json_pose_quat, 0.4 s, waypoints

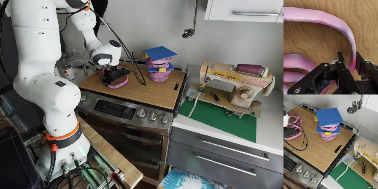R 416 295 83, -4 39 -92, -100 0 4, 24. Camera -78 -518 646, 59 56 -59, 68 -73 -2
{"arm": {"position": [0.416, 0.295, 0.083], "rotation": [0.125, -0.690, 0.696, 0.154], "gripper": 0.024}}

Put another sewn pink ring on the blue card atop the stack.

{"arm": {"position": [0.412, 0.296, 0.085], "rotation": [0.127, -0.690, 0.696, 0.152], "gripper": 0.000}}
